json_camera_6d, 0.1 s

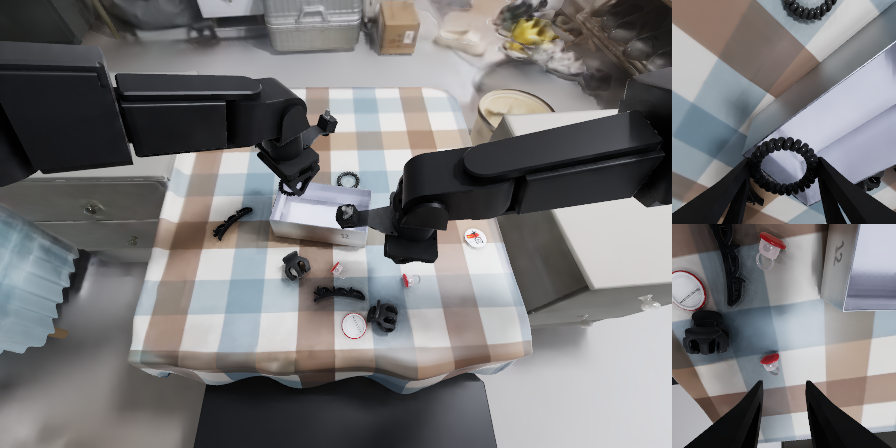R 106 43 490, 0 49 87, 13 -87 49, 33. L -84 -80 570, -1 51 86, 66 65 -37, 51. Base. Camera 545, 0 -49 -87
{"right": {"position": [0.106, 0.043, 0.490], "rotation": [-0.992, -0.110, 0.063, 0.127, -0.865, 0.485], "gripper": 0.033}, "left": {"position": [-0.084, -0.080, 0.570], "rotation": [0.748, -0.566, 0.346, 0.664, 0.650, -0.371], "gripper": 0.051}, "base": [0.000, 0.000, 0.000]}

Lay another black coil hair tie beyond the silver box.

{"right": {"position": [0.095, 0.047, 0.490], "rotation": [-0.989, -0.121, 0.086, 0.147, -0.870, 0.471], "gripper": 0.033}, "left": {"position": [-0.083, -0.095, 0.583], "rotation": [0.744, -0.566, 0.356, 0.668, 0.642, -0.375], "gripper": 0.031}, "base": [0.000, 0.000, 0.000]}
